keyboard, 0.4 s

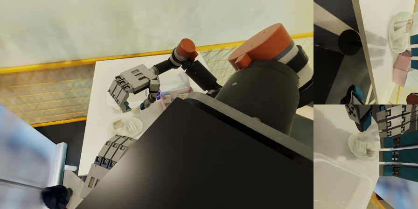R -104 534 388, -15 98 -12, 98 16 11, 31, tips -99 -63 138, -99 -111 135, -69 -121 128, -44 -137 125. L -118 655 151, 35 87 34, -26 -26 93, 143, tips -106 36 147, -156 203 128, -126 221 127, -95 235 127. Base. Head -52 53. Camera 690, -1 80 60, 100 1 0

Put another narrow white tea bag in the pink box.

R> d82 r5 w55 i3 e6 j1
